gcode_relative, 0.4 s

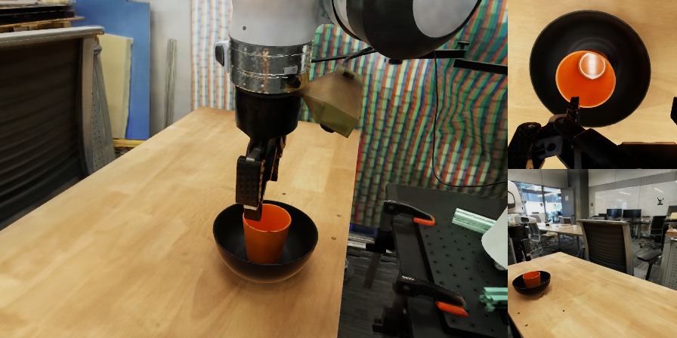R 434 179 153, 1 -13 -99, 0 99 -13, 83. Camera 344 574 407, 23 -86 -46, -96 -29 6

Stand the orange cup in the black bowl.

G91 G1 X-0.1 Y0.2 Z0.7 A0.0 B0.0 C0.0 S83.0
